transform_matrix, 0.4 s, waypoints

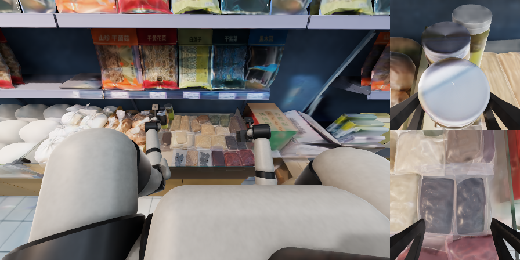R 512 -243 124, 58 -1 -81, -1 -100 0, 75. L 695 308 128, 89 -3 -46, -4 -100 0, 63. Base. Camera 65 61 647, 70 0 -72, 0 -100 0
right matrix: 0.815 -0.008 0.580 0.512 -0.006 -1.000 -0.006 -0.243 0.580 0.001 -0.815 0.124; gripper: 0.075
left matrix: 0.460 -0.039 0.887 0.695 -0.018 -0.999 -0.035 0.308 0.888 0.000 -0.461 0.128; gripper: 0.063
base: 0.000 0.000 0.000

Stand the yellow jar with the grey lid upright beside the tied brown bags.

right matrix: 0.814 -0.008 0.580 0.512 -0.006 -1.000 -0.006 -0.243 0.580 0.001 -0.814 0.124
left matrix: 0.461 -0.039 0.887 0.692 -0.019 -0.999 -0.034 0.308 0.887 -0.001 -0.461 0.139; gripper: 0.058
